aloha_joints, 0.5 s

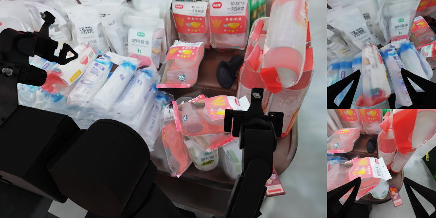R joints 15 33 -33 -117 -48 17 58, 348 -412 395, 85 12 -52, 14 -99 0, 100. L joints 73 -55 -73 141 44 66 -89, 382 219 534, 69 -6 -72, -21 -97 -12, 99. Camera -95 -396 966, 55 33 -77, 33 -93 -16
[1.271, -0.964, -1.267, 2.462, 0.770, 1.146, -1.552, 0.99, 0.256, 0.578, -0.579, -2.039, -0.846, 0.289, 1.012, 1.00]

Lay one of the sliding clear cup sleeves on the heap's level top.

[1.443, -0.914, -1.355, 2.382, 1.009, 1.179, -1.561, 0.99, 0.351, 0.704, -0.712, -1.848, -0.968, 0.440, 1.002, 0.99]
